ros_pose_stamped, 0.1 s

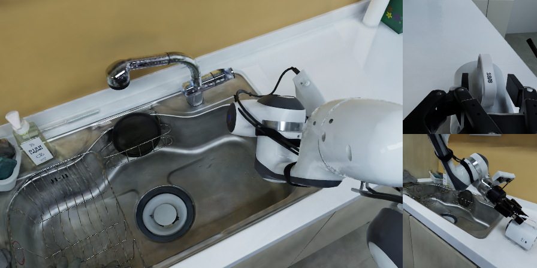R 537 -207 99, -24 -91 -33, -97 24 3, 50. Camera 239 391 815, 51 -27 -82, -48 -88 0
pose: {position: {x: 0.5374, y: -0.2072, z: 0.0990}, orientation: {x: 0.508, y: -0.636, z: 0.347, w: 0.466}}
gripper: {position: 0.0500}

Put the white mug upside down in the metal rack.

pose: {position: {x: 0.5424, y: -0.2117, z: 0.1069}, orientation: {x: 0.489, y: -0.636, z: 0.362, w: 0.476}}
gripper: {position: 0.0502}
